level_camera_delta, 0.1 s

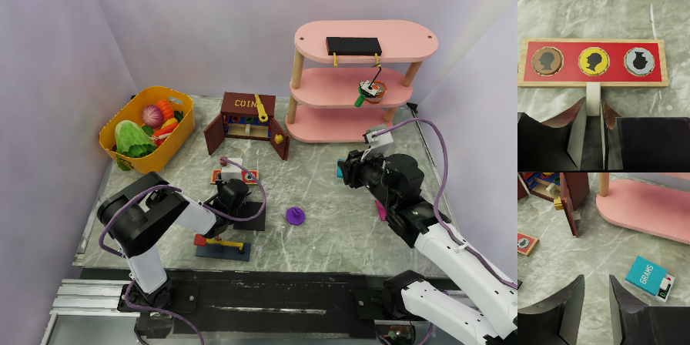R 235 628 450, -33 26 91, 94 -1 35, 26. L -76 827 483, 3 45 89, 100 -1 -3, 14. Camera 846, 1 83 55, 100 -1 0

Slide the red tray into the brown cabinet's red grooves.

R500500500500500500499 L500492501500499499486
